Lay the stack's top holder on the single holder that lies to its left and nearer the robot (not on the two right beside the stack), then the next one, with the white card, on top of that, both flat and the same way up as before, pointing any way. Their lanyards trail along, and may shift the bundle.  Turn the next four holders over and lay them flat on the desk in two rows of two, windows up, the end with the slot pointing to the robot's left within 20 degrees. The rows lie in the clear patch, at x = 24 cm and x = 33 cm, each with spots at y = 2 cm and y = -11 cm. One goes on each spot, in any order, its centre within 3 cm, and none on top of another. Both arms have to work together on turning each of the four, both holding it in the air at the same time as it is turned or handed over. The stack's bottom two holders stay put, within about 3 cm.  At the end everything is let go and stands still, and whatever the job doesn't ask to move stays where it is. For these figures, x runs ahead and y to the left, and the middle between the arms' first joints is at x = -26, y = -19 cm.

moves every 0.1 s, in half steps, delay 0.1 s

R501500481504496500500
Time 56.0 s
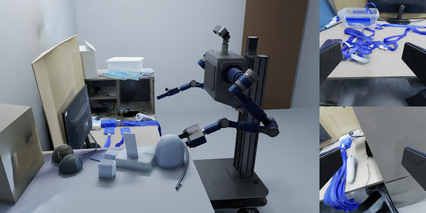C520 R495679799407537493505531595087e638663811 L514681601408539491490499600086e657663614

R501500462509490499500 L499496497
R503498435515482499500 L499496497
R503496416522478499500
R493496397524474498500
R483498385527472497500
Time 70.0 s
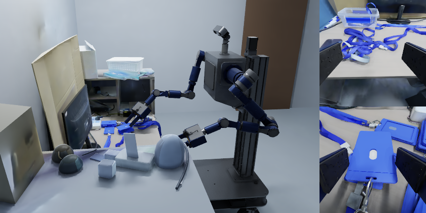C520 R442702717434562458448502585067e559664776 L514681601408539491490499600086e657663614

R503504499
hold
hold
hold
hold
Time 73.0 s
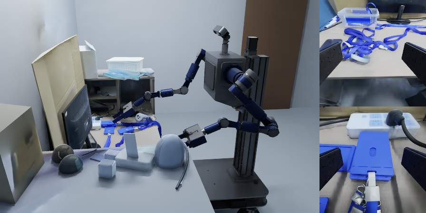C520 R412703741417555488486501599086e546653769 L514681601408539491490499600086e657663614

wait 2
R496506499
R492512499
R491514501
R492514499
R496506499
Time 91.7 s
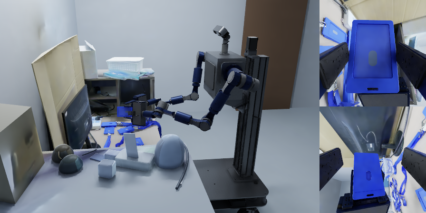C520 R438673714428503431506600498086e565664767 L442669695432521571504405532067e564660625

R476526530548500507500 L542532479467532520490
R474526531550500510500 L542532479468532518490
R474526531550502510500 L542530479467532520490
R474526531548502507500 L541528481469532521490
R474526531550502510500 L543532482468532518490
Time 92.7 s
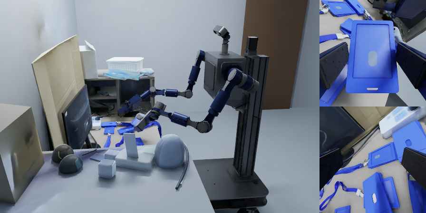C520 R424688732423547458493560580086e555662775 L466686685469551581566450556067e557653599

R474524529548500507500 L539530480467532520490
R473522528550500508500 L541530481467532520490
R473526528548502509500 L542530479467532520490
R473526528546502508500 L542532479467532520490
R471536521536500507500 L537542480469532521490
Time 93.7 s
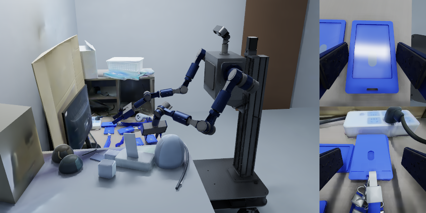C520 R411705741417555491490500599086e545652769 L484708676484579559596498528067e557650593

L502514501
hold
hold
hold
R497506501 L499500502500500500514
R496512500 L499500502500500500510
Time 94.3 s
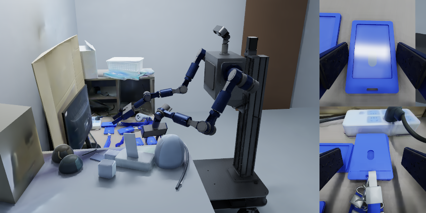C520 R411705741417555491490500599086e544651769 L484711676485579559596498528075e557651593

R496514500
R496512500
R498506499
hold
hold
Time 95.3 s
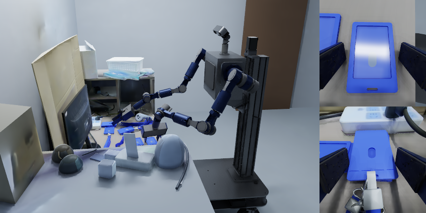C520 R410708742417555492490500600067e543650769 L484711676485579559596498528077e557651593

R499500502500500500492
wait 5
R503480499 L498482499
R505462498497500501490 L498464499
R517452489482500498490 L489448502508490495509
R525444477466500494490 L478436507519482488509
R529456468456498492490 L470444512527476484500
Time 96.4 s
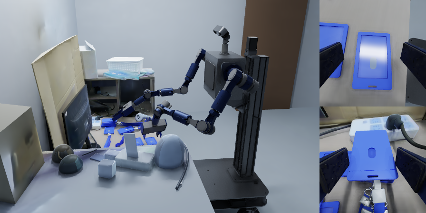C520 R412698739417555486490510599067e546653770 L482703677484577562594493533084e557650593

R530468464450498492490 L463456514530470481500
R531470462448500491490 L462460516533468480500
R532470465450500492490 L462464516533468480500
R533470463450498492490 L463466514533468480500
R533472463448498490490 L463466514533468480500
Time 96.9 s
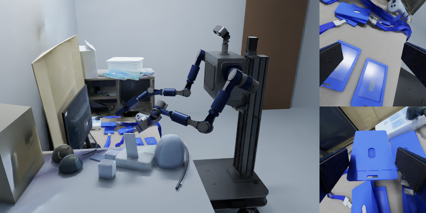C520 R421688729422548460492555583067e552659774 L471690680475559577578465552085e557652596

R530470464448498490490 L463466514533468480500
R530470464450498492490 L461466513533468480500
R530470464450500492490 L463466514533470480500
R533470463448500491490 L463466514533470480500
R533468463448498491490 L463466514533468480500
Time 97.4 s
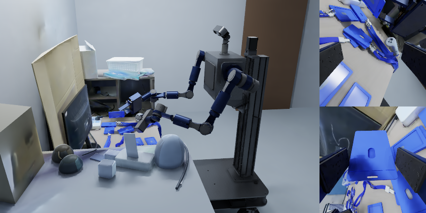C520 R429680720425529440497588547067e558663774 L461681684460540582550434556085e561657603

R531468462448498490490 L463466514533468480500
R530470464448500490490 L463468514533468480500
R530470464450500492490 L461468513533468480500
R526474471458498493490 L461466513533468480500
R522478476464498493490 L463466514533468480500
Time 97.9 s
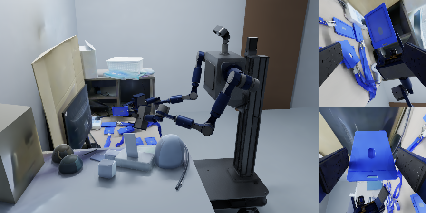C520 R437671710428504431504600501067e565664767 L450671687441524577519411542085e566662614

R518484481472500496490 L461468518530470481500
R515486482476500495490 L459470523530472481500
R508492490486500497490 L460482539519480488500
L464498551510490495500
L475504540505496498500
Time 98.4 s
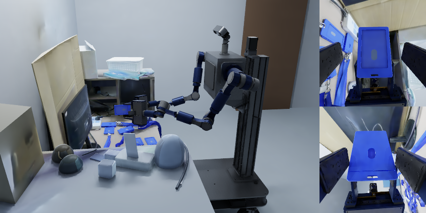C520 R441668706428492431508598480067e567662762 L439666694426517565496402521085e568661633

L484500526
L491500512
hold
hold
hold
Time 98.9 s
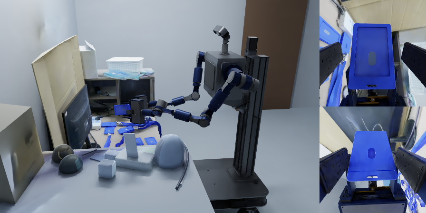C520 R441668706428492431508598480067e567662762 L436666699426516565495402520085e565658637

L497502509
L491504520
L493502512500500500472
L497498503500500500472
L500500500500500500491
L500500500500500500491
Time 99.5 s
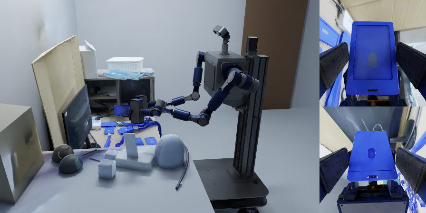C520 R441668706428492431508598480067e567662762 L435667701425517565495402520067e563657637

L500500500500500500491
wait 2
R500500500500500500520
R500500500500500500520
R500500500500500500507
hold
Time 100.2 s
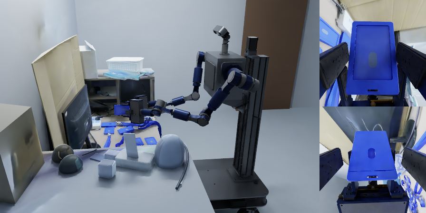C520 R441668706428492431508598480086e567662763 L434667701425517565495402520067e563657637

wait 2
R498504516504500501500 L506498483499502502490
R496510535508500501500 L514496467497504503490
R489518541520500503500 L522506453486512508490
R483524541532500505500 L526518446478522513490
R478528537542502507500 L528526446473528516490
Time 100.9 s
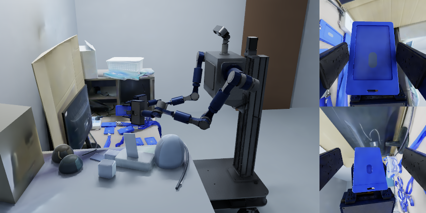C520 R439671712428498431507599491086e566664767 L438667694430518569502404527067e563659628

R475528533548502509500 L526530448468530518490
R476528532550500510500 L525532450467530520490
R474526531550500510500 L525530450467530520490
R474526531548502509500 L527528450468532518490
R474528531548502507500 L527528450467532520490
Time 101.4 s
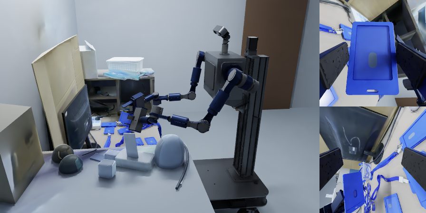C520 R433679721427523436499594535086e561665776 L446675681448529580531419550066e557654607

R474528531550500508500 L525530450469532521490
R474526531550500510500 L525530450468532518490
R474526531548502509500 L524528451468532518490
R474526531548502509500 L525528450467532520490
R473524528548500509500 L527528450467530520490
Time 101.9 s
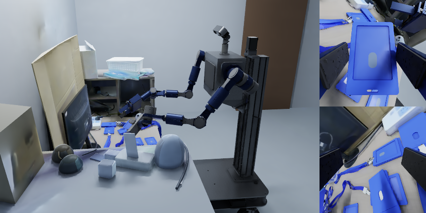C520 R426687730423544453493567574086e556663778 L454684667467547582561445557066e551645597

R473524528548500507500 L525530450467530520490
R474524529550502508500 L525532450467532520490
R474524529548502509500 L525530450467532520490
R474526529548500509500 L527530450467532520490
R473528528548500509500 L527532450467532520490
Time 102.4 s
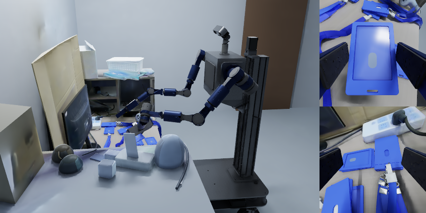C520 R419694738419554477490525596086e551659774 L461692654479566572586476546066e548639592

R469536521536500507500 L524542451470530519490
R470546512524500505500 L524552453470528517490
R476540506512500502500 L514558473484516509490
R484530498 L505564491495504502490
R489512500 L503548499
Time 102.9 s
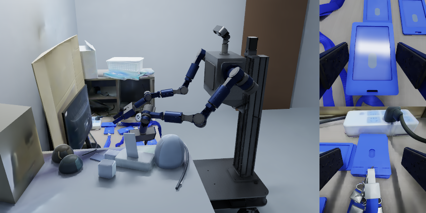C520 R412705742417555490489501599086e545653771 L466705643484579559596498528066e549638589

R497502501 L500530500
L499514502
hold
hold
hold
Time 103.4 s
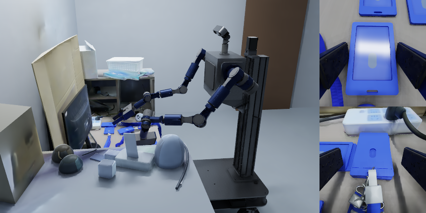C520 R411706741417555490489501599086e543652771 L467711643484579559596498528066e549640591

R496506499 L500500500500500500514
R494514500 L500498500500500500511
R494514500
R494512500
R496506499
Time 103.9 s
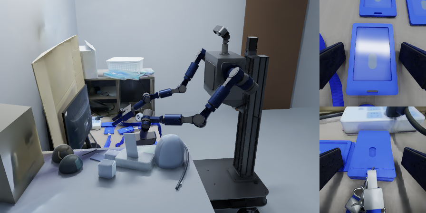C520 R410708741417555490489501599086e542650771 L467711643484579559596498528078e549640591

hold
hold
hold
hold
R500500500500500500472
R500500500500500500472
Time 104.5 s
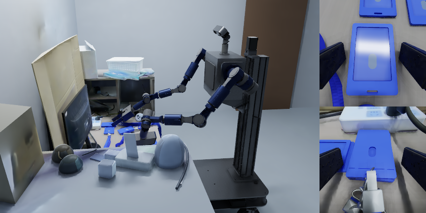C520 R410709741417555490489501599077e541650771 L467711643484579559596498528078e549640591

R500500500500500500491
R500500500500500500492
R500500500500500500492
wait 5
R504480501 L500482500
R506462500 L499462502
R516452487482500498490 L493448512511490493508
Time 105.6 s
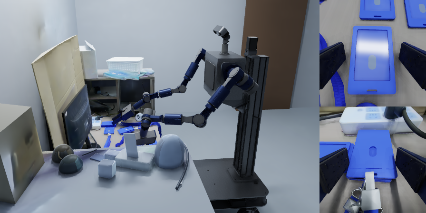C520 R410706742417555491490501599067e543651771 L467708644484579559596498528077e549640591

R526444476466500494490 L487436525519480488508
R531454469458500493490 L481444535525472484500
R532466465452498491490 L478458541531468479500
R533470463448498490490 L478464543534468478500
R531470462448500491490 L478466543533468480500
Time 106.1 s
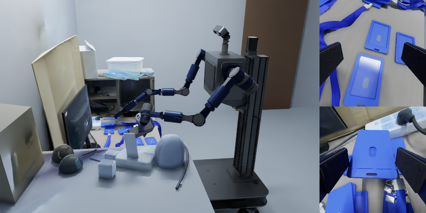C520 R417693734420553470490537592067e549657775 L462694652479567571585476547085e549640592

R531470462450500492490 L477466545533468480500
R533470463450498492490 L477468545533468480500
R533468463448498491490 L478468543534466478500
R530468464448498490490 L480468544532468478500
R530468464448498490490 L480468544531468479500
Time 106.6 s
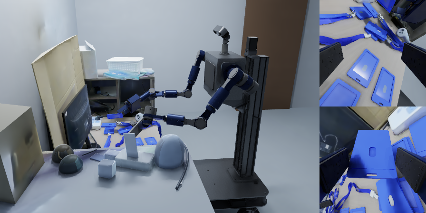C520 R425684723424538446494578563067e555662777 L455685664466548581559444558085e553647597

R533468463448500491490 L478468543533466480500
R533468463448500491490 L478470541533468480500
R533468463448498491490 L480470542531468479500
R531468462450498492490 L480468544531468479500
R530468464450500490490 L478470543531468479500
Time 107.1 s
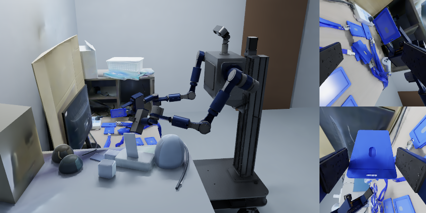C520 R435674713427511432502599514067e562664772 L448674676446530579523415548085e561657609

R526472469457500490490 L478468543533466480500
R522478474464498493490 L478468543533466480500
R518482481472500496490 L476472547531468479500
R514484484476500495490 L475472550528470481500
R508490490486500497490 L471484555519480488500
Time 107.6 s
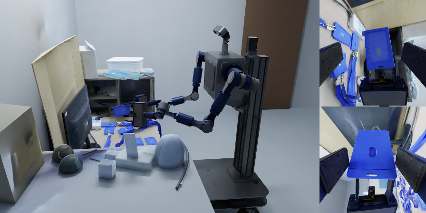C520 R440669707428494431507598484067e567663765 L442666687429521568495403525085e567662626

L467498560511490493500
L475500544505496498500
L484500526
L491502512
hold
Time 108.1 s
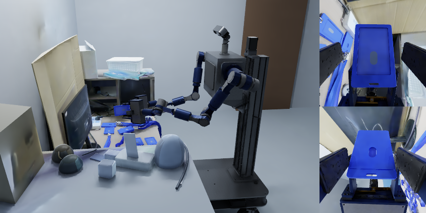C520 R441668706428492431508598480067e567663764 L436667698425520564489402517085e565658639

hold
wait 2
L494502511
L487506523
L492502516500500500472
L499498504500500500472
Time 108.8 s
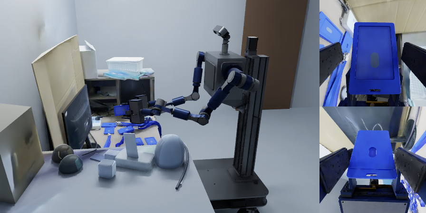C520 R441668706428492431508598480067e567663764 L434667701425520563489402517067e563656640

L500500500500500500491
L500502500500500500491
L500500500500500500491
hold
R500500500500500500520
R500500500500500500520
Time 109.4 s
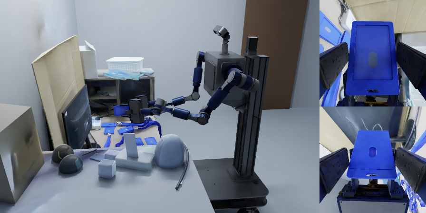C520 R441668706428492431508598480073e567663764 L434667701425520563489402517067e563656640

R500500500500500500507
hold
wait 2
R500504517504500501500 L508498484497502501490
R502506535506500502500 L517496466
R504506548519500501500 L530506453488512508490
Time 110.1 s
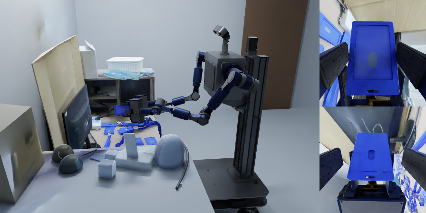C520 R441668708428492431508598481086e568664765 L435666699426519564490402518067e564657637

R508504554533500502500 L542520449478524513490
R510502555545500506500 L545528446472530517490
R512500549548500507500 L546530451469532521490
R512498549551500506500 L546530451467532520490
R510500548551500506500 L546530451467534520490
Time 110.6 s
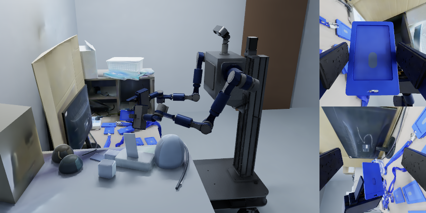C520 R443668722428515433505598517086e570669777 L447673686440526575513410541066e564661615

R510500548551500506500 L546532451469534521490
R512498549549500505500 L546530451469532521490
R510496548549500505500 L548530452469532521490
R510498548549500505500 L547530449468534522490
R510496548549500505500 L546530451466534522490
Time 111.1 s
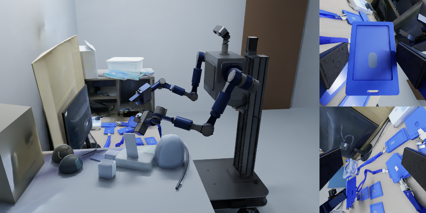C520 R447669735427541446501580560086e566670785 L460681673459540582546431556066e562656598

R510496548549500505500 L546530451467532520490
R508494541541500504500 L548530452469532521490
R507496534533500504500 L546532451466534522490
R504496525525500503500 L546532451466534522490
R503498520521500501500 L546530451469532521490
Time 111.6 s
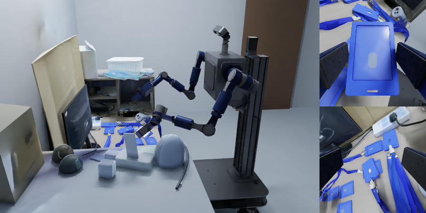C520 R449668746425556465498552586086e562668789 L473689660476558577576462553066e562652587

R502498511510500502500 L546530451467532520490
L546530451466534522490
L543542452469532521490
L543552454472530519490
L527560474483516511490
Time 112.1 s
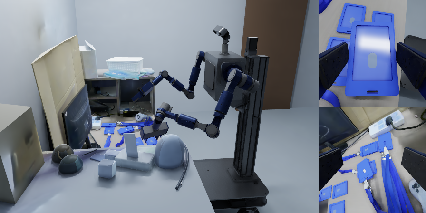C520 R449667748425558468497546589086e560668789 L485698647484576563595494532066e565649578

L508566490495504502490
L503548499
L502530501
L502514501
hold
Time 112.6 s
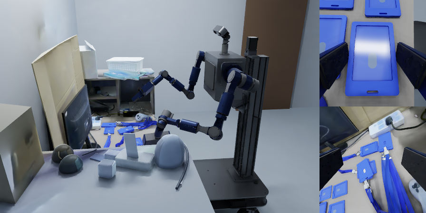C520 R449667748425558468497546589086e560668789 L488711644485579560596498527066e568652578

hold
hold
L500500500500500500514
L500500500500500500511
hold
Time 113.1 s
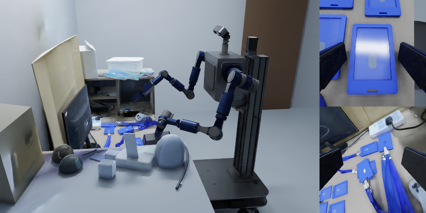C520 R449667748425558468497546589086e560668789 L488711644485579560596498527076e568652578

hold
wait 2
L500482500
L500464500
L506444485498500499508
L506424472500500500508
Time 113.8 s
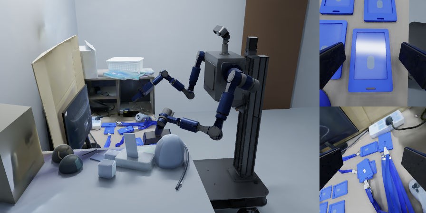C520 R449667748425558468497546589086e560668789 L488706644485579560596498527080e568651577

L510430457
L516440446
L512456455
L508470471
L505486487
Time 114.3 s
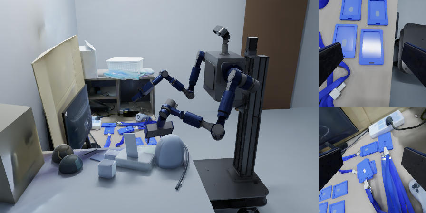C520 R449667748425558468497546589086e560668789 L491689633485579560596498527085e570645569

L501498496
hold
hold
hold
hold
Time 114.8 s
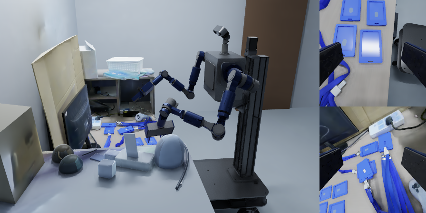C520 R449667748425558468497546589086e560668789 L492689633485579560596498527085e570644568

hold
hold
hold
hold
hold
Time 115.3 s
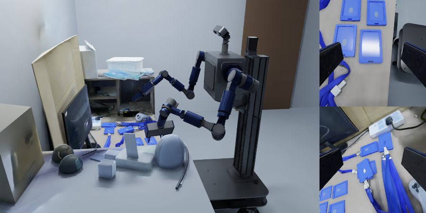C520 R449667748425558468497546589086e560668789 L492689633485579560596498527085e570644568

hold
hold
hold
hold
hold
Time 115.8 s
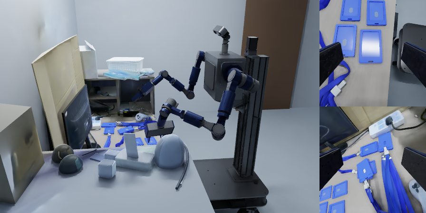C520 R449667748425558468497546589086e560668789 L492689633485579560596498527085e570644568

done
